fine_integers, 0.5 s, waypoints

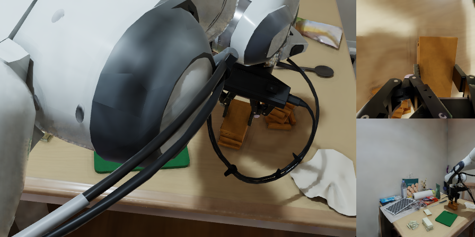R 638 -328 69, 0 1 -100, 27 96 1, 48. Camera 22 -199 743, 66 -1 -75, 7 -99 8
63767,-32819,6870,-4317,-31055,-221,4804

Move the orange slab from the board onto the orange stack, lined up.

65207,-33316,4870,-4227,-31156,9,3575
